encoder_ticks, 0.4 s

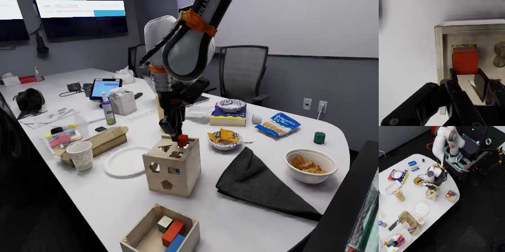R joints 10 28 8 -119 -16 148 7, 566 173 164, 4 -8 -100, -39 92 -9, 29. Camera 68 550 483, 68 -60 -42, -68 -73 -8
2166,2366,2136,696,1862,3727,2123,29

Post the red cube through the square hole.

2169,2372,2134,698,1864,3732,2125,0
